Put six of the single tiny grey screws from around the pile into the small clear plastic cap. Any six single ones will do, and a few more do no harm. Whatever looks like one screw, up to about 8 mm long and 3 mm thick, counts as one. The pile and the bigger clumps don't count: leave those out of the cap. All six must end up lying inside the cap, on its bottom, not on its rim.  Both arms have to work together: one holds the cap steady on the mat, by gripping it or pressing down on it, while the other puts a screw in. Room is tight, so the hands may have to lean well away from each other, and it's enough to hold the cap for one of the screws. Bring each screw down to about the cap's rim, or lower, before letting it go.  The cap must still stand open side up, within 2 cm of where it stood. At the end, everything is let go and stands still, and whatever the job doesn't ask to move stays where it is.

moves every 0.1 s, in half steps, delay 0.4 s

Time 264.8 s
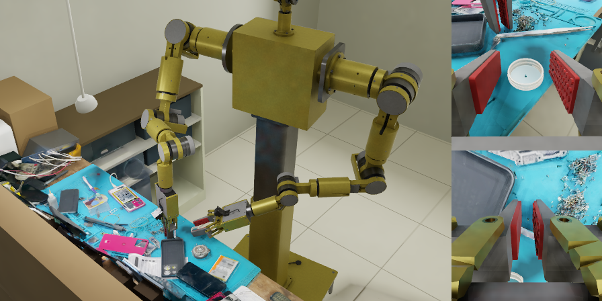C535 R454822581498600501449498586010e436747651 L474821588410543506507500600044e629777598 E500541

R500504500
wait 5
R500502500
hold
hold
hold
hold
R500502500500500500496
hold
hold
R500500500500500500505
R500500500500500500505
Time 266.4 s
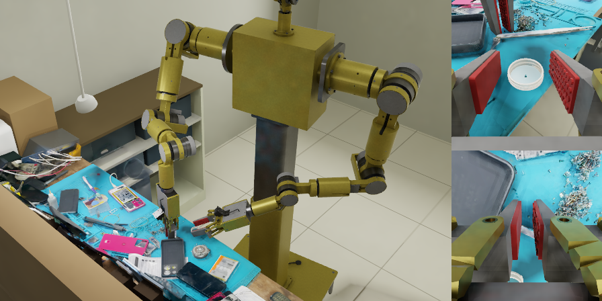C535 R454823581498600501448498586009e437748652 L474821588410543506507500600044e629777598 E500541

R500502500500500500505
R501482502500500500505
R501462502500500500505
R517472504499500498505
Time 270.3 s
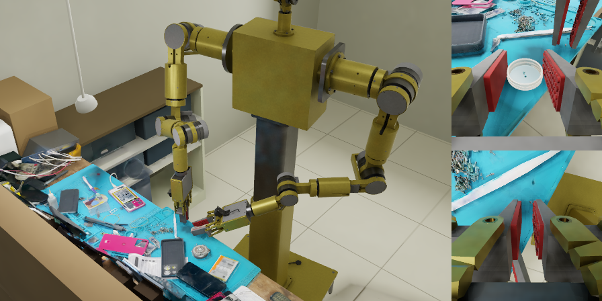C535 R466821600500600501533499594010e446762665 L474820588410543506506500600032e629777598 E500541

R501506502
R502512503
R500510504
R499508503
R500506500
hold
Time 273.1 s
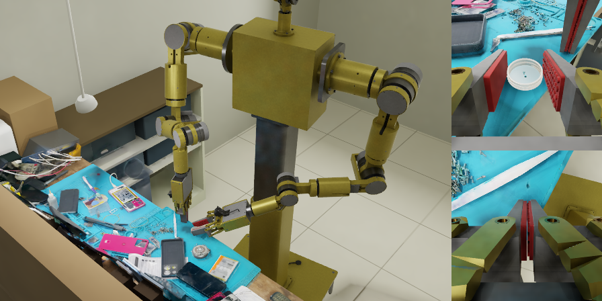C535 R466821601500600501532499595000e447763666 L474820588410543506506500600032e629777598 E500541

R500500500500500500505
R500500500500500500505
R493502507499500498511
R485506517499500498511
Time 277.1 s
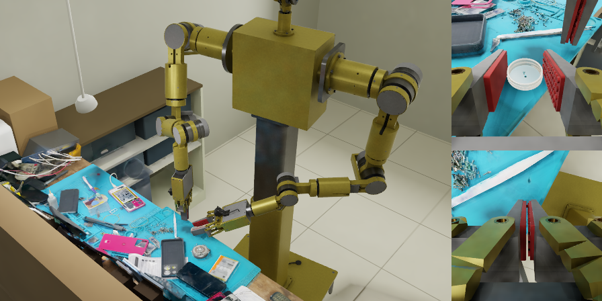C535 R467819600501600501532499595001e447762665 L474820588410543506507500600032e629777598 E500541

R500500500500500500505
R499502487500492500505
R497502473498482501505
R495502458498472501505
R494504449498464501505
R508506464498476501505
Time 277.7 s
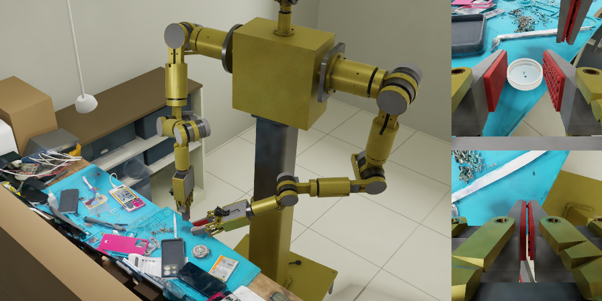C535 R467818598501600501531498595001e447761662 L474820588410543506507500600032e629777598 E500541

R526504481500490500505
R532504491500496500505
R533504496500500500505
R529504498500500500505
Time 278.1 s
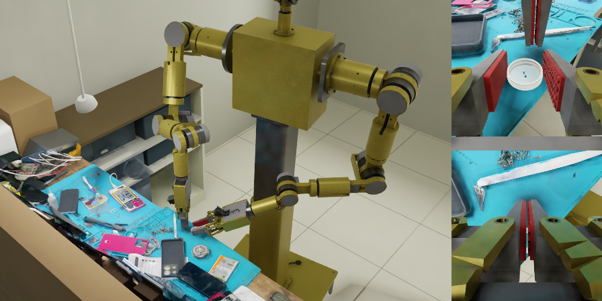C535 R467819590500600500511500599001e445756657 L474820588410543506506500600032e629777598 E500541

R525504498500500500505
R512502500500500500505
R503500501500500500505
R500500500500500500505
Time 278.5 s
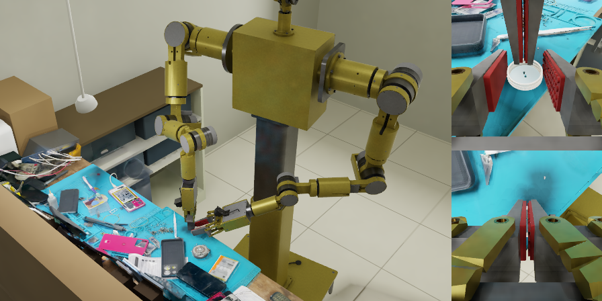C535 R474820587500600500507500600001e448755655 L474820588410543506506500600032e629777598 E500541

R500500500500500500505
R484500501500500500510
R468498501500500500510
R463498509502510499507
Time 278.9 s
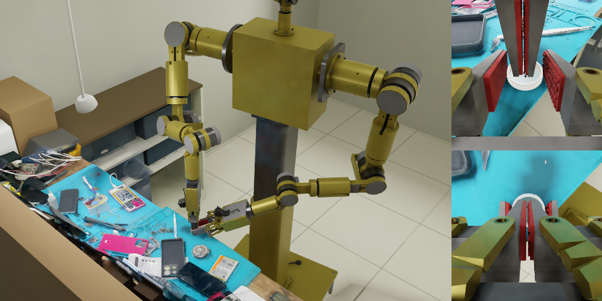C535 R476820587500600500507500600001e449755654 L474820588410543506506500600032e629777598 E500541

R462500514502520499500
R476506518500526500500
R489514521502530499500
R499510513502516499500
R500502504
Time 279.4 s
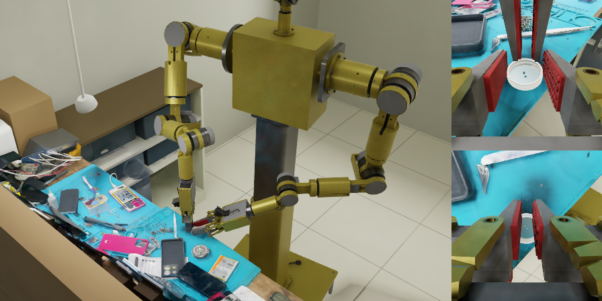C535 R470820589500600500512500599010e447756656 L474820588410543506506500600032e629777598 E500541

Re490498499
hold
hold
R500506500
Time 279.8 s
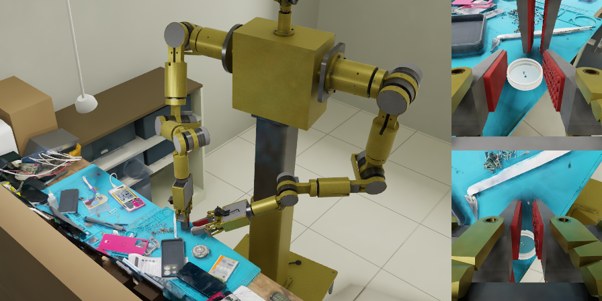C535 R467821591501600501527499596010e447758659 L474820588410543506506500600032e629777598 E500541

R500510500
R498510501
R498508501
R500504500
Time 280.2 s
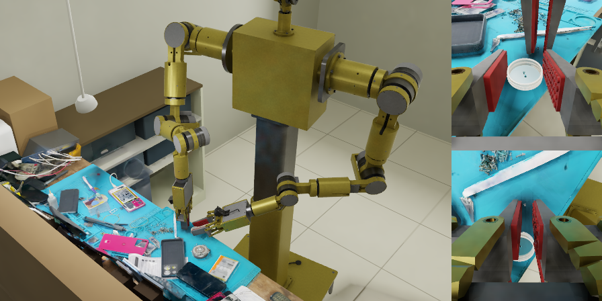C535 R467822592501600501528499596010e446758659 L474820588410543506506500600032e629777598 E500541

R500502500
hold
Re487496499
Re487496499
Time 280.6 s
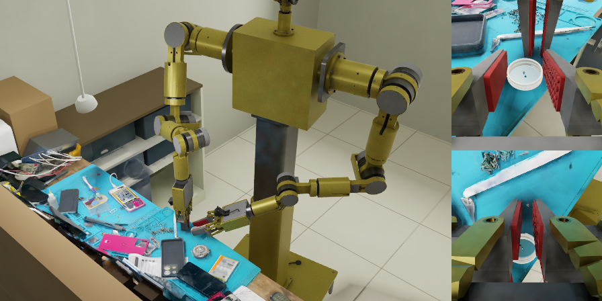C535 R467823592501600501528499596010e446758659 L474820588410543506506500600032e629777598 E500541

hold
hold
hold
R500502500500500500496
hold
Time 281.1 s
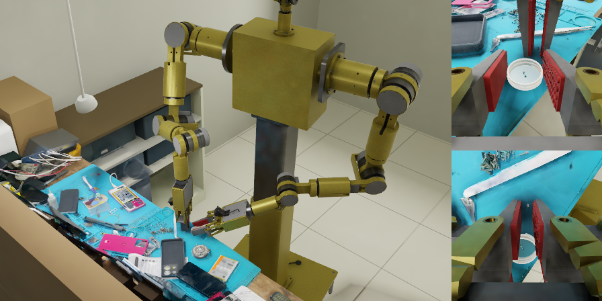C535 R467823592501600501528499596010e445758659 L474820588410543506506500600032e629777598 E500541

R496504505
R499500503500500500505
R500500500500500500505
R500500500500500500505
R500500500500500500505
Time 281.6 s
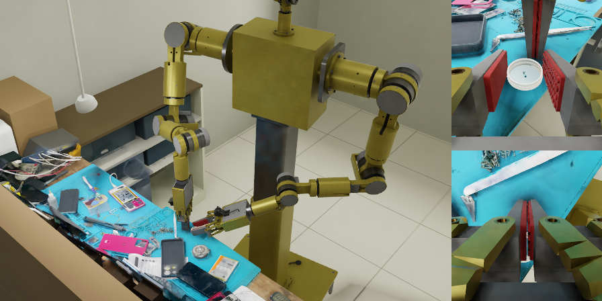C535 R467823591501600501528499596001e445758659 L474820588410543506507500600032e629777598 E500541

R498502501500500500505
R498502501500500500505
R500500500500500500505
R500500500500500500505
R500500500500500500505
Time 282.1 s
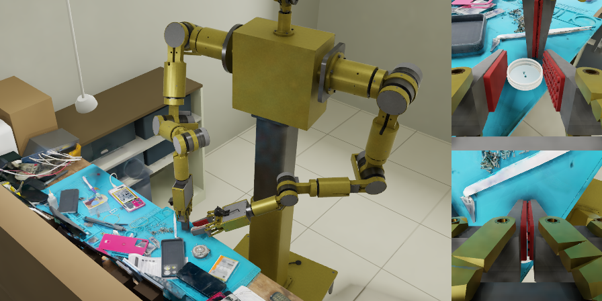C535 R467823591501600500528499596001e445758659 L474820588410543506507500600032e629777598 E500541

R500500500500500500511
R500500500500500500511
R500500500500500500509
hold
hold
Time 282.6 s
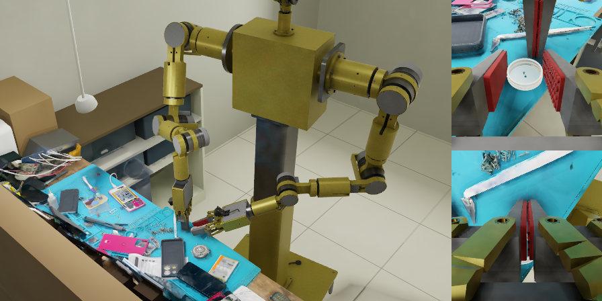C535 R467823592501600500528499596003e445758659 L474820588410543506507500600032e629777598 E500541

hold
hold
hold
hold
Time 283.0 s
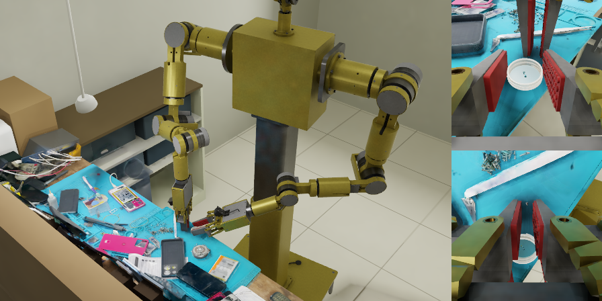C535 R467823591501600500528499596010e445758659 L474820588410543506507500600032e629777598 E500541

hold
hold
R498498501
R497496502
hold
R498502501
hold
R500502500
hold
hold
hold
hold
hold
R500502500
hold
hold
hold
hold
R500502500
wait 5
R500502500500500500495
R500502500500500500495
R499502503
R499498503500500500506
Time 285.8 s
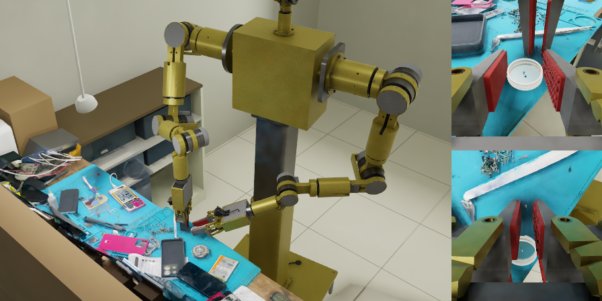C535 R467823592501600501528499596011e444758660 L474820588410543506507500600032e629777598 E500541

R500500500500500500506
R500502500500500500506
R501482497500498500506
R502464496500496500506
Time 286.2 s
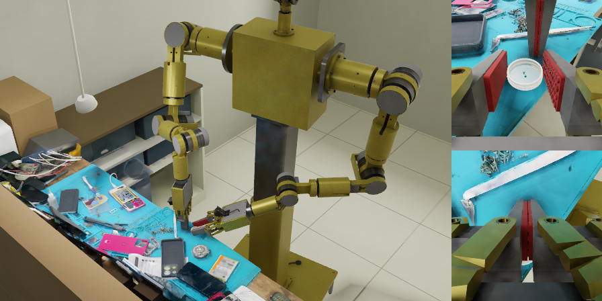C535 R467823592501600500528499596000e444758660 L474820588410543506507500600032e629777598 E500541

R513476483498476501506
R519494469498456501505
R510498482498474501505
R500498496498496501505
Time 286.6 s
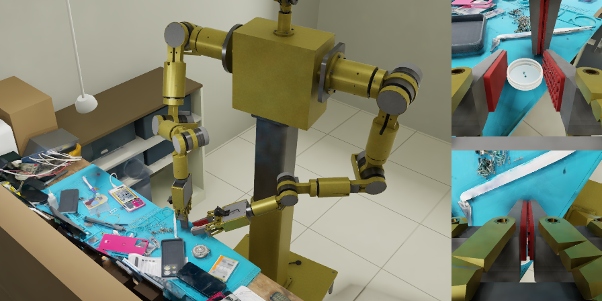C535 R467821593501600501527498596001e444757659 L474820588410543506507500600032e629777598 E500541

R500500500500500500505
R500500500500500500505
R500502500500500500505
R492504514502516499510
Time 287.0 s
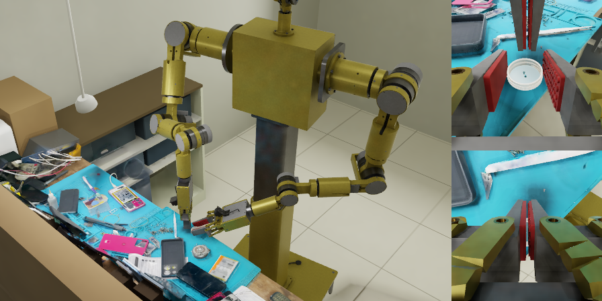C535 R469819589500600500507500600001e443754655 L474820588410543506506500600032e629777598 E500541

R486504527502532499510
R489512521502522499508
R496522512502510499500
R498514504
R498504501
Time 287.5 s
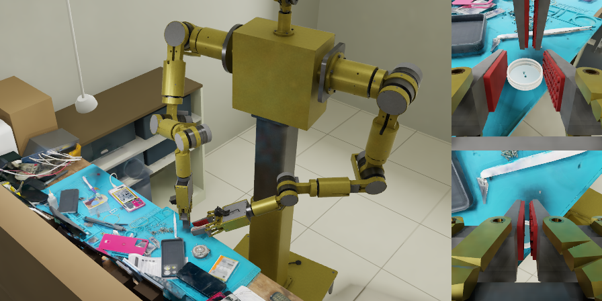C535 R468819590500600500516500599007e443755656 L474820588410543506506500600032e629777598 E500541

hold
hold
R498504501
R498508501
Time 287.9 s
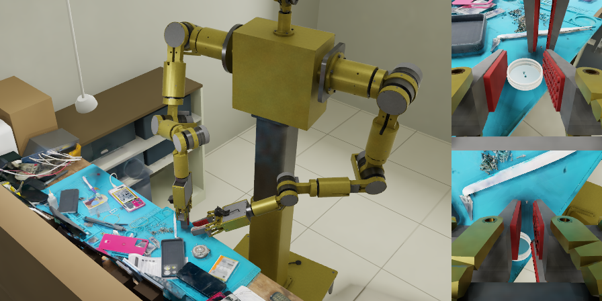C535 R467821593501600501524499597011e444758659 L474820588410543506506500600032e629777598 E500541

R498508501
R498506501
R500504500
R500504500
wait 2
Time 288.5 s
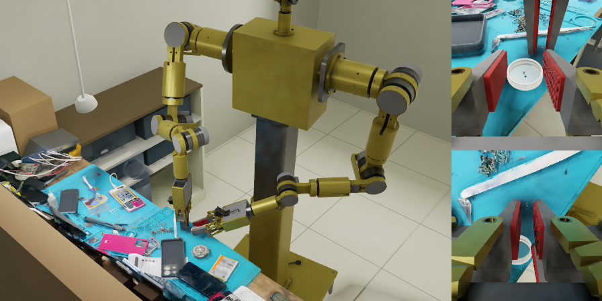C535 R467823593501600501524499597011e444758660 L474820588410543506506500600032e629777598 E500541

hold
hold
R500500500500500500496
hold
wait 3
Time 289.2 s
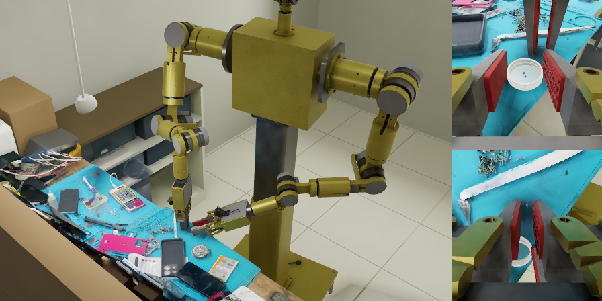C535 R466823593501600501524499597010e443758660 L474820588410543506506500600032e629777598 E500541

hold
hold
hold
hold
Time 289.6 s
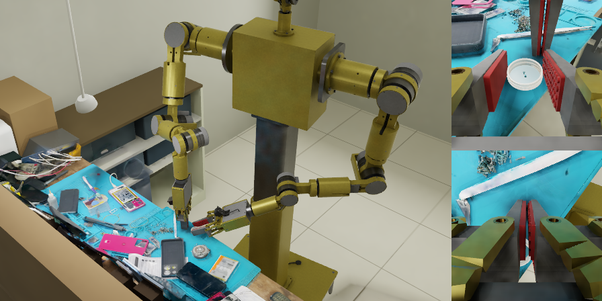C535 R467823593501600501524499597002e444758660 L474820588410543506506500600032e629777598 E500541

hold
hold
R500502500
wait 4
R500490500
R500478500
R507480489498488501500
R513486475498478501500
R512492478498478501500
R512496481497480499500
R507500489500490500500
hold
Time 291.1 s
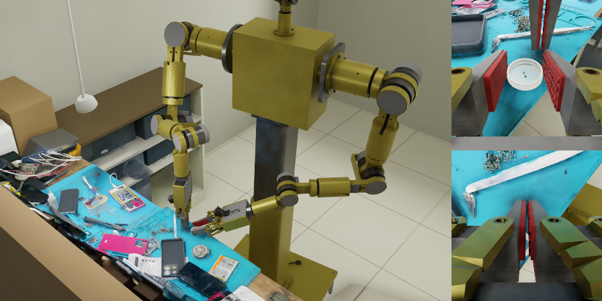C535 R467820592500600501518499598002e443757658 L474820588410543506506500600032e629777598 E500541

hold
hold
hold
R491500515500516500510
